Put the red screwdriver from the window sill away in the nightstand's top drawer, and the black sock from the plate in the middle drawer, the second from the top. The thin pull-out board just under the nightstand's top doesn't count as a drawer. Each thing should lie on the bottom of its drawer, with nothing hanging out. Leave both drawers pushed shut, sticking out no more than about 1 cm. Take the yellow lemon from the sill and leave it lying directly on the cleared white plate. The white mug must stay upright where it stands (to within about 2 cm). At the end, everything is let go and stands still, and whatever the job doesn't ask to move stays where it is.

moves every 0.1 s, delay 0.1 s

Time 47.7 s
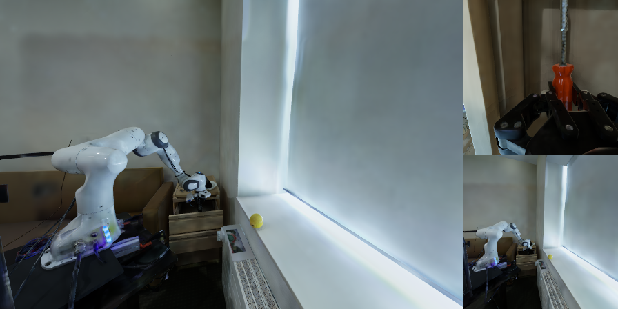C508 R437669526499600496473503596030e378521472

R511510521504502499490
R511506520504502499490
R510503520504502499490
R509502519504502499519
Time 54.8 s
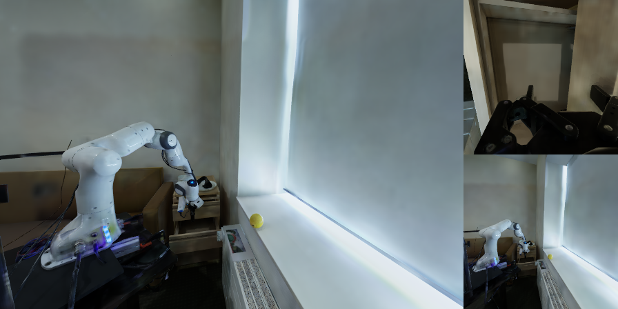C508 R423670528489593535477464590089e394514466

R505510531
R504509532
R504509533
R505508529
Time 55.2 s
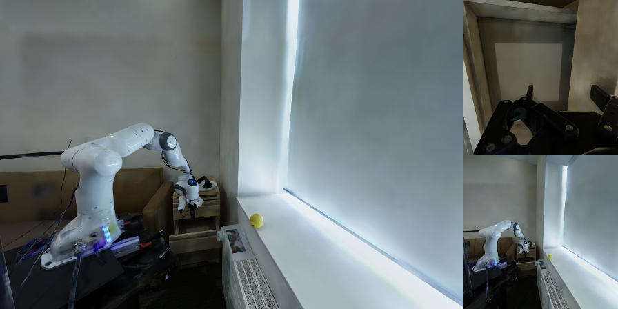C508 R422671533489593535477464590089e392516467

R506508524
R506508519
R507509516
R507508514
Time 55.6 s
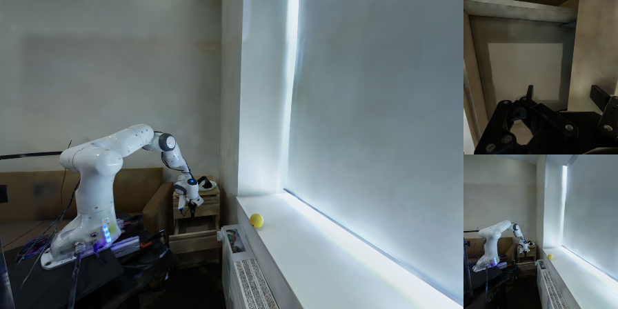C508 R421671536490593535477464590089e391517468

R507507514
R505504513
R502500512
R500498509
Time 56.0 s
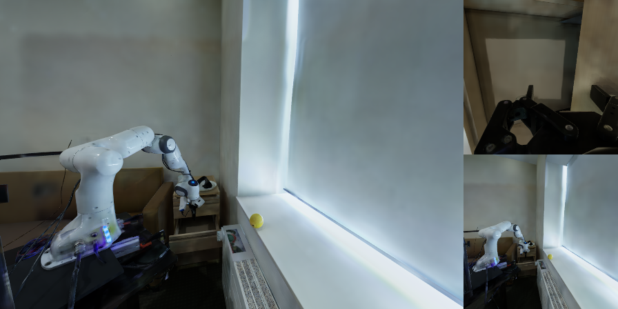C508 R423674537491593535477464590088e391521469

R499495507
R499493506
R499492506
R499492505
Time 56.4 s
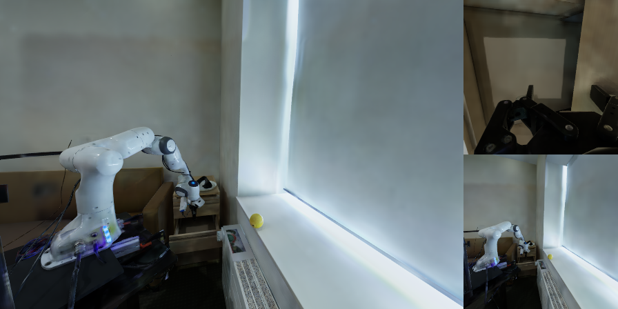C508 R423675538491593535477464590088e390522469

R499492505
R499492505
R499492505
R499492505
R499492505
R501491493
R504490481
R508472466502500500500
R511454451503500499500
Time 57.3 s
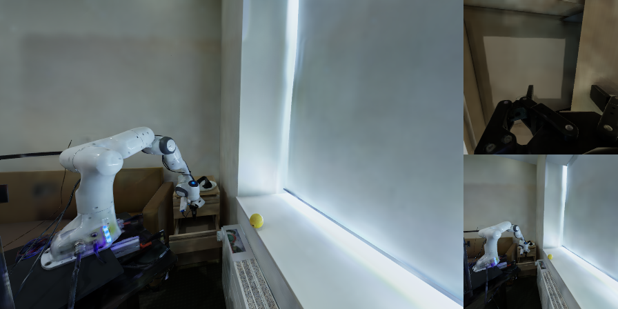C508 R423675538491593535477464590088e391522469

R509431451
R504413456501500499500
R497402465500500499495
R489398469500499499495
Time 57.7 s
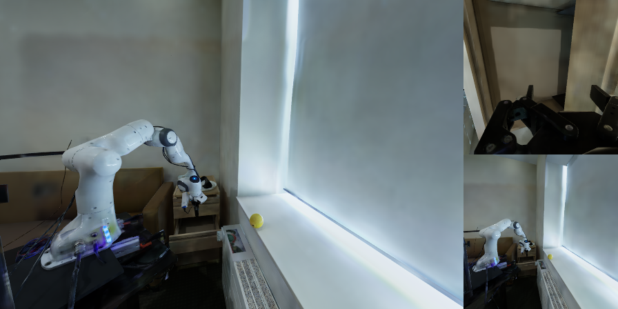C508 R430662533493592540478460589088e395510465

R486400469499499499494
R486403467
R488406467498500499500
R489409467
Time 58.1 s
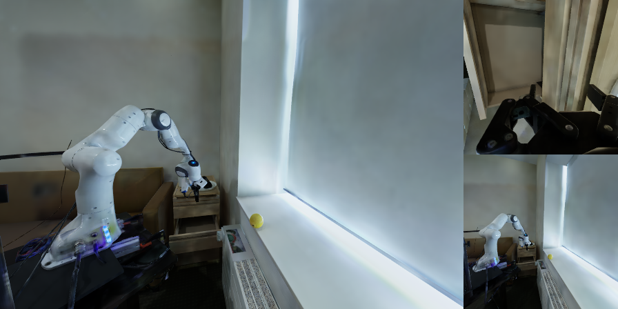C508 R431633535495590544476457587082e391487456

R488413476499501500500
R487416485499501500500
R485430505499501500494
R484443523500501499494
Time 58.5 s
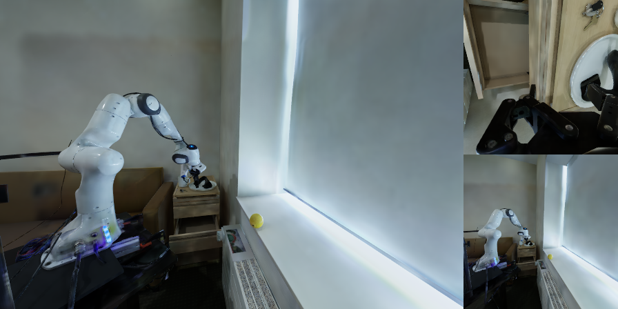C508 R431602538498589545475456586081e382470443

R484467540500501499494
R487486555
R492502565499501499500
R497514573499502498500
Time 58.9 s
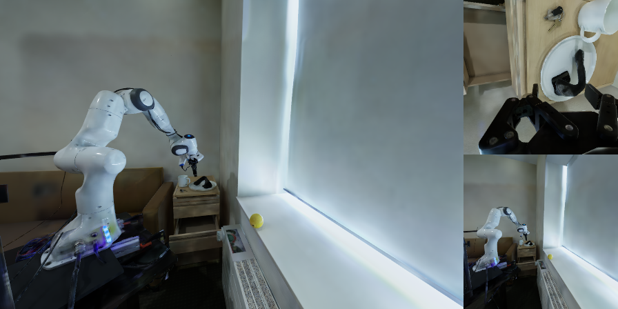C508 R424586554499588548475453585075e376467442

R501521572499502497500
R503523570499502497500
R506521557
R508518545
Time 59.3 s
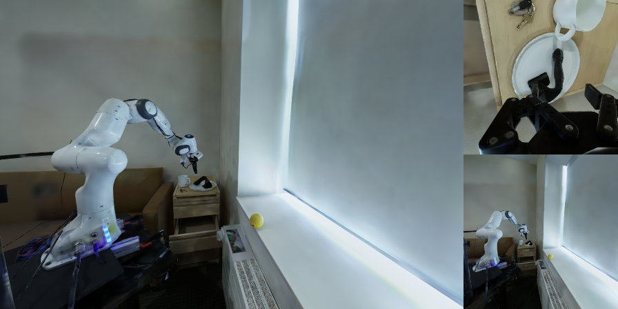C508 R420587576501587549476453585075e373477453

R511515525
R513512510
R513510500
R511509494
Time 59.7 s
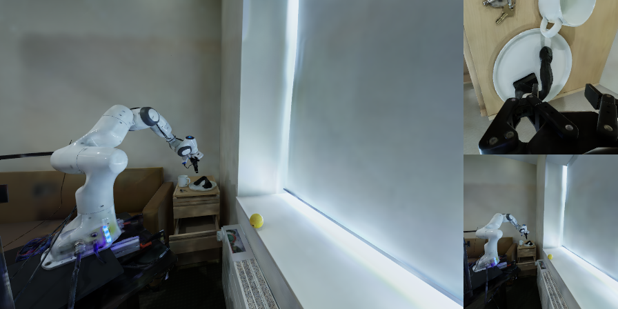C508 R420589586502587549475453585075e372485460

R510509492
R508508492
R505506494
R503504496
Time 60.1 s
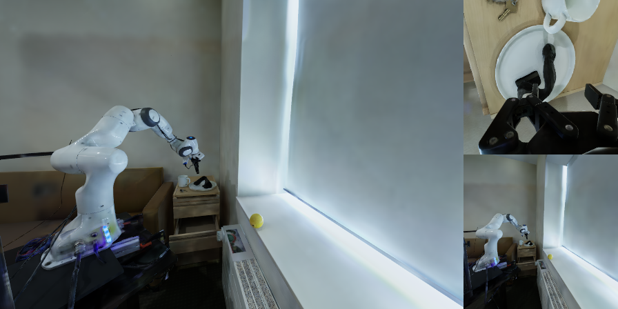C508 R422590585503588548476454585075e373486460

R501501498
hold
R498499500
R498499500
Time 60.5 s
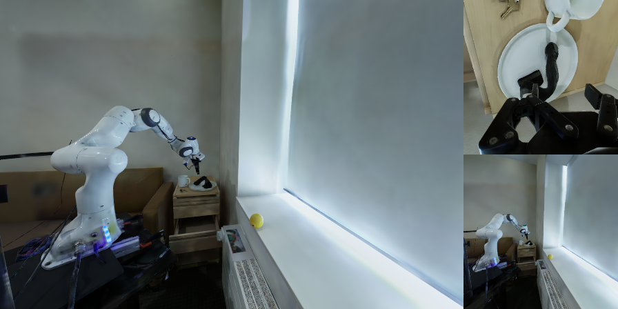C508 R423591585503588547476454586075e373487460

R498499500
R498499500
R498499500
R498499500
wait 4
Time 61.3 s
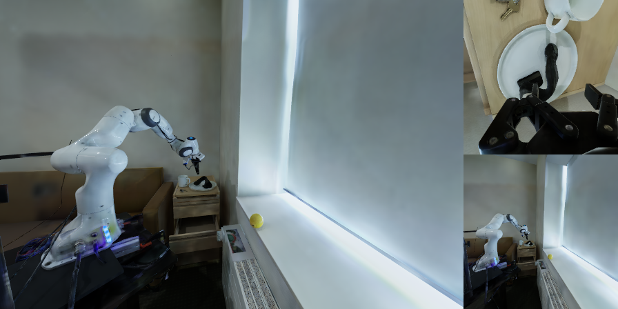C508 R422591585502588547476454586075e373487460

hold
R498510503
R496522508
R495537514
R496550520
R499553526
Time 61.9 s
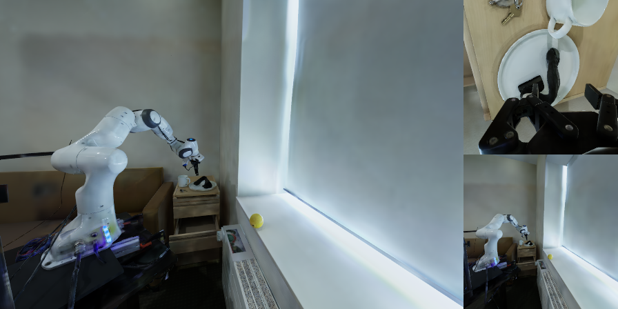C508 R420596585501589546475455586075e373489462

R503552530503501498500
R506548533504502498500
R507545534504502498500
R507538532504503499500
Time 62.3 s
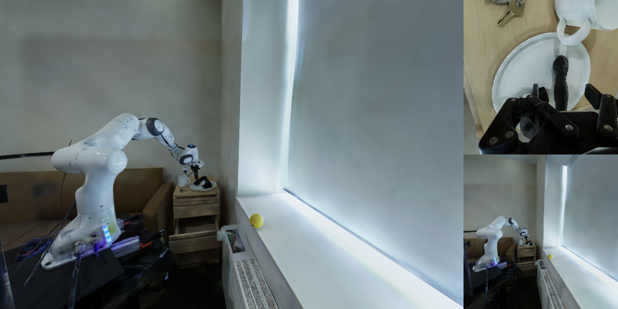C508 R418610590500589545474457586075e375500467

R506533530504503499500
R505523525504503500500
R503515520504503500500
R502509515503503500500
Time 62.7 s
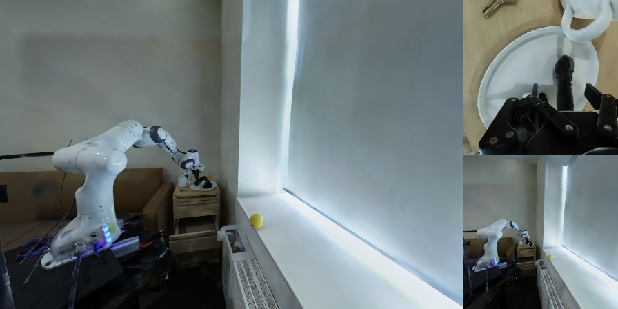C508 R420618594501589546473456586075e376510470

R501505512503503500500
R501504510502503500460
R501504508502503500460
R501505507502503500460
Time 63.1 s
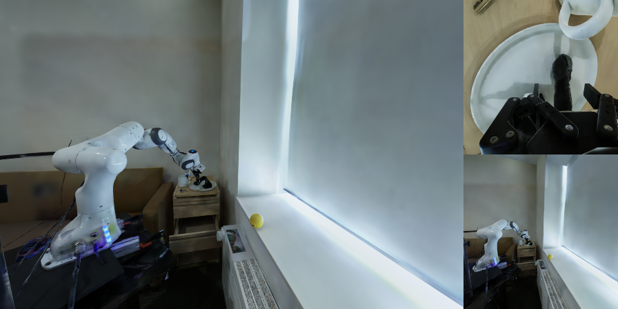C508 R420618596501588547474455585067e376513471

R501506505502502500460
R501504504501501499460
R502502503501501499460
R502499502501501499470
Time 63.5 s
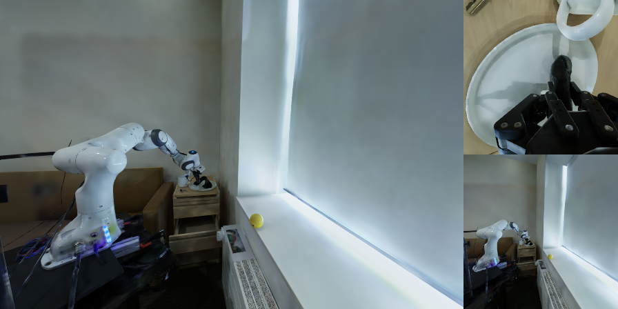C508 R420620597501588548475454585031e376514472

R502499500500500499480
R501500498500500499484
R500500498500500499484
R500500498500500499484
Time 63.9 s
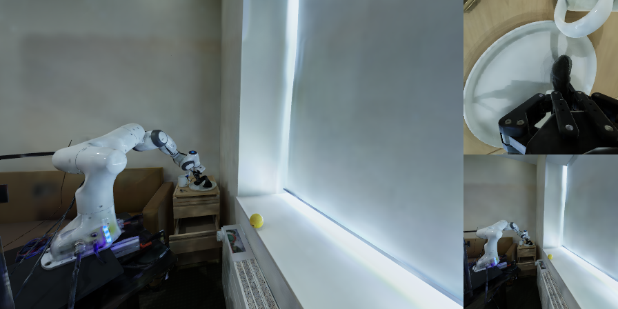C508 R420620598502587549476453585016e376515472

R499500498
R499500498
R499500498
R499500498
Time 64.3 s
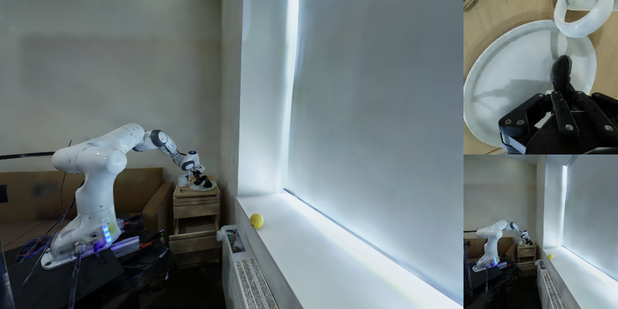C508 R420620599503587549475453585016e376515472

R499500497
R499500497
R499500497
R500500498
R500500498
R500499498
R500499498
R500499498
R500499498
R500499498
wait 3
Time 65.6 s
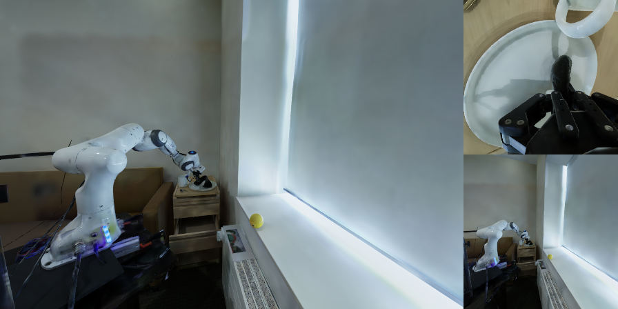C508 R420620598503587549476453585016e376515472

hold
hold
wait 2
R499485498
R500471495
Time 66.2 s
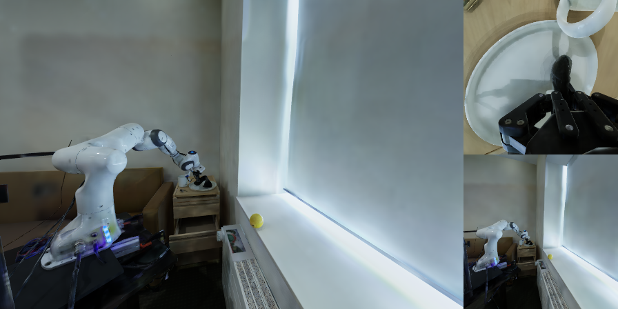C508 R420620598503587548475454585016e376514471

R501446490
R502426486
R503418469498499502490
R504418453496499503490
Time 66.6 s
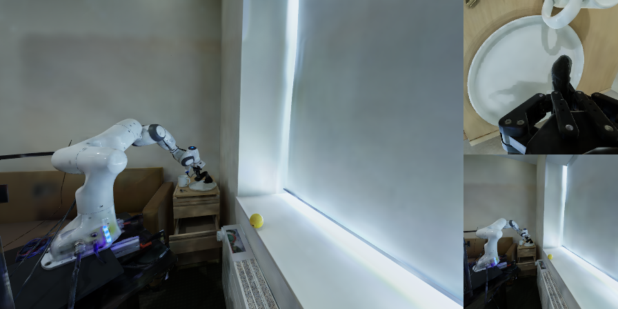C508 R422606597504586550475452584016e375505469

R508441428492499505490
R510463410490498506490
R512483399489498506490
R512493396489498506490
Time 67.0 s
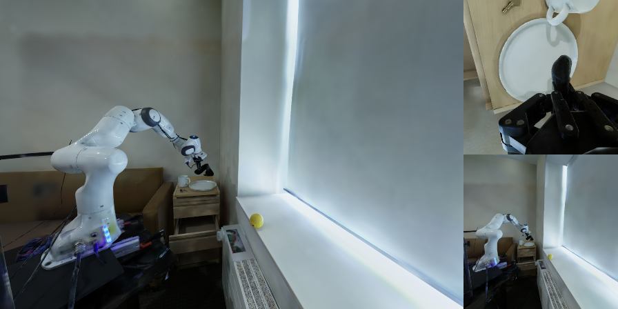C508 R427588581501589546477456587016e374485459

R510500397489497507490
R509503400489497507490
R506518408489497508490
R504532417488497508490
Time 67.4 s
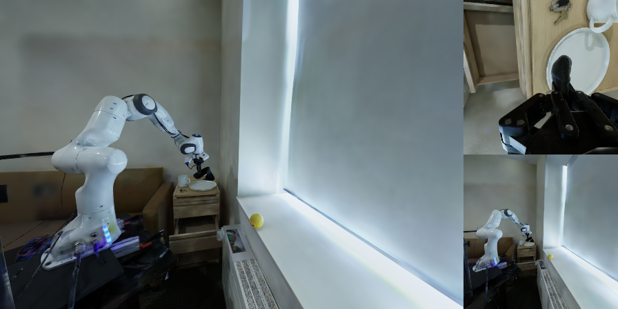C508 R432590554496593537478463590016e376472448

R498553438488497508490
R495569458488497507490
R491581483489497506490
R489591502491498505490e522553546
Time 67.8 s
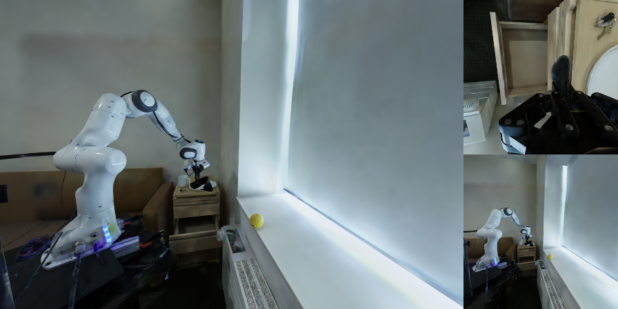C508 R431605529486596523479474594016e379471445

R490598514491498505490e523566551
R494600522492499504490
R498602526493500504490
R499603527493501504490
